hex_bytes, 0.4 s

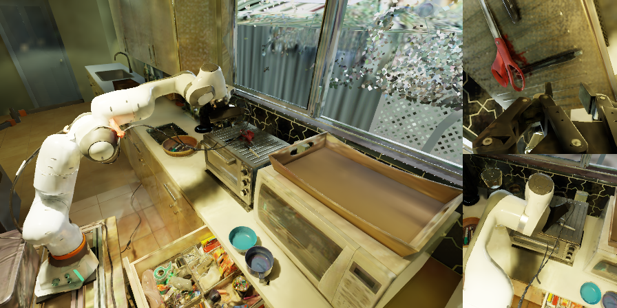R -23 474 1046, 17 90 41, -97 23 -9, 40. Camera 822, 0 52 85, 100 0 0

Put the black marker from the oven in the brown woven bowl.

C2053A78F82E79F6C68CB
